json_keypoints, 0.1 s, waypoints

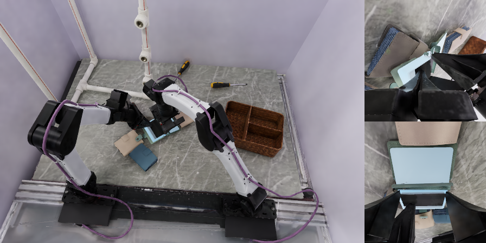R 325 65 46, 12 -8 -99, -80 -60 -5, 85. L 323 122 48, 41 -55 -73, 43 -58 69, 0. Camera -180 -46 910, 52 2 -85, 7 -100 2
{"right": {"points": [310.5, 73.8, 165.1, 367.2, 95.7, 49.2, 283.4, 33.4, 43.5]}, "left": {"points": [273.6, 188.1, 135.4, 326.9, 115.8, 55.1, 318.2, 127.4, 41.4]}}

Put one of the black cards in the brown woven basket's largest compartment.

{"right": {"points": [313.5, 68.9, 165.8, 368.9, 86.7, 50.0, 289.7, 29.4, 44.7]}, "left": {"points": [273.4, 188.2, 133.3, 324.3, 119.0, 49.0, 315.3, 131.1, 36.0]}}
